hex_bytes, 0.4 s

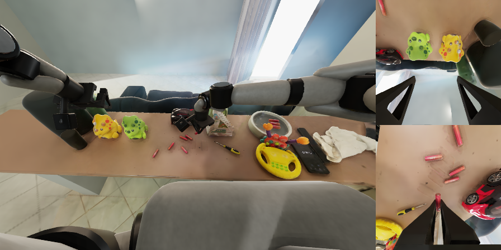R 52 413 354, -1 100 0, -54 -1 84, 9. L -327 263 342, -2 89 46, -100 -1 -3, 90. Base. Camera 491, 0 73 69, 100 0 0

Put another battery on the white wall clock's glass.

6B15F866B818837910FFF800800800800800800000800800800
